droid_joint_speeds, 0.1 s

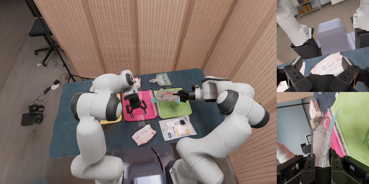R joints -57 34 31 -122 56 112 -86, 524 -274 129, 21 92 -33, -32 -25 -91, 22. L joints -7 23 -9 -114 -25 83 134, 340 28 188, -83 -24 -50, -7 94 -33, 85. Camera -138 47 1182, 57 -2 -82, -5 -100 -1

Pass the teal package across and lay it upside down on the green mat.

[-0.03, 0.29, -0.08, 0.19, -0.03, 0.14, -0.58, 1.00, -0.24, -0.04, -0.15, 0.01, 0.38, 0.17, 0.05, 0.01]
